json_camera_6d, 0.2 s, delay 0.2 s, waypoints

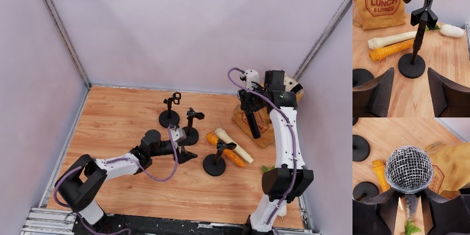R 296 -54 912, -27 -13 95, 87 -46 18, 36. L 69 132 901, 97 -9 21, 21 74 -64, 56. Camera 1002, 2 -56 -83
{"right": {"position": [0.296, -0.054, 0.912], "rotation": [-0.411, -0.880, -0.238, 0.872, -0.456, 0.180], "gripper": 0.036}, "left": {"position": [0.069, 0.132, 0.901], "rotation": [0.099, -0.664, -0.741, 0.211, 0.742, -0.636], "gripper": 0.056}}

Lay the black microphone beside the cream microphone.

{"right": {"position": [0.297, -0.005, 0.989], "rotation": [-0.540, -0.841, 0.031, 0.831, -0.527, 0.175], "gripper": 0.017}, "left": {"position": [0.066, 0.105, 0.879], "rotation": [0.044, -0.592, -0.804, 0.237, 0.788, -0.568], "gripper": 0.056}}
